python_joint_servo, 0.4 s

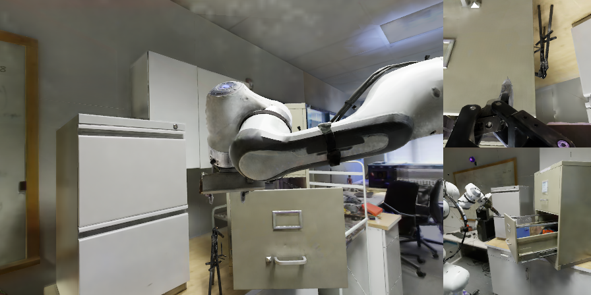R joints 11 -17 13 -112 -35 112 69, 543 114 408, 52 -40 -75, 59 80 -1, 79. Camera 46 514 542, 79 -62 4, -61 -79 -4
arm.servo_j([0.199, -0.301, 0.225, -1.952, -0.605, 1.956, 1.198])
arm.gripper.move(0.079)

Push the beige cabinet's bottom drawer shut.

arm.servo_j([0.189, -0.475, 0.142, -2.111, -0.572, 1.967, 1.159])
